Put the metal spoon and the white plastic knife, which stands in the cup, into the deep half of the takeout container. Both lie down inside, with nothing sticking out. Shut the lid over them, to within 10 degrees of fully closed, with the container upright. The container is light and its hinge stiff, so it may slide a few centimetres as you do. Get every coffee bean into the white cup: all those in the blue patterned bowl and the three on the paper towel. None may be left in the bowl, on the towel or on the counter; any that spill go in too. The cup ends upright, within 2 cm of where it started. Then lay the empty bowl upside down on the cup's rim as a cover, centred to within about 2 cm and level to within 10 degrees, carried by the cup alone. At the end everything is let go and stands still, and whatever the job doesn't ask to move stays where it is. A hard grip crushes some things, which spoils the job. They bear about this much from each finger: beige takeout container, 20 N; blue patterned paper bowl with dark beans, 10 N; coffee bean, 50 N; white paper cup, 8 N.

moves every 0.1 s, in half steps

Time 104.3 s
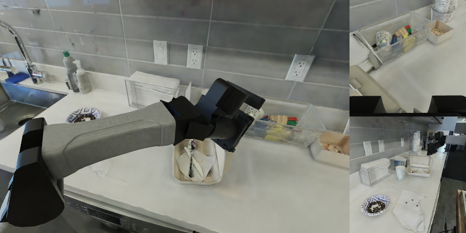C538 R542594344567554551559502420020

R497504495
R497504495
R497502495
R497502495
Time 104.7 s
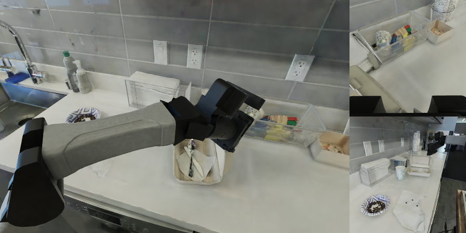C538 R542594344568554551559502419020

R497502495
R497502495
R497502495
R497498495
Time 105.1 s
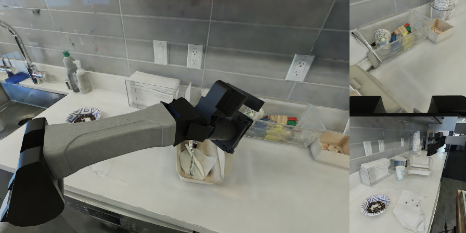C538 R542595344567554550559502419020

R497494495
R499488496
R501484496
R501482496
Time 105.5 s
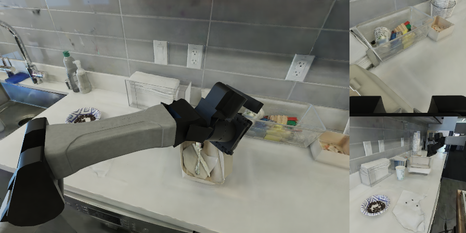C538 R542597344567555550559502419020

R501482496
R500484498
R502486500
R502490500
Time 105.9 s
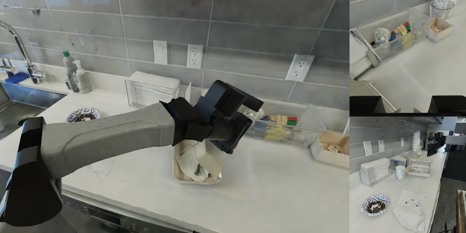C538 R542595343567555549558501419020

R502494500
R502494500
R502494500
R502494500
R502494500
R502494502
R502494502
R502494502
R498496502
R492496503498500500500
R477500505495500503500
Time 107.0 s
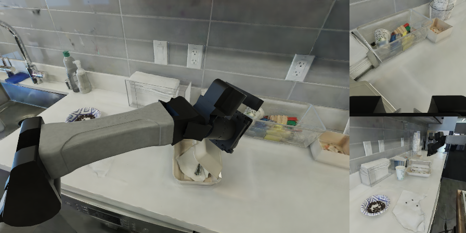C538 R541594343568554549558501419020

R465510507493498507500
R450522513490496513500
R442536514488496514500
R440546514488496516500
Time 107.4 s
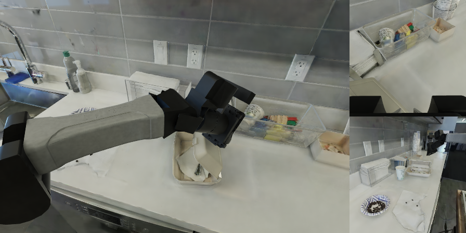C538 R535593345566557549560500420020

R440552510488496516500
R446552509488498514500
R449550507488498514500
R453548508490498513500
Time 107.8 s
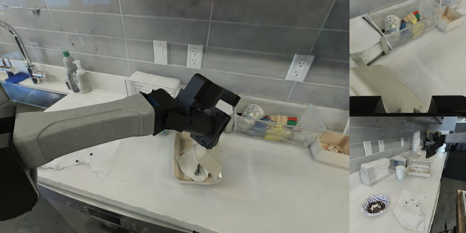C538 R528597347562562548561500421020

R456548510490498513500
R458550508490498513500
R462550509492498511500
R464554509492498511500
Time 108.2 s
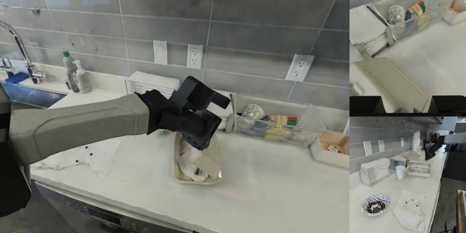C538 R522602348558567547563500423020

R470556510492498511500
R478552511493500509500
R483552510493500509500
R485558510493500509500
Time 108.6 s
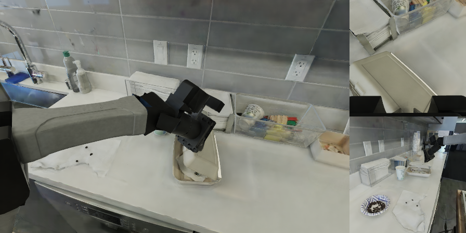C538 R519605349555570546564499423020

R486564510493500509500
R488568511494500511500
R492570511495500509500
R494564511495500509500
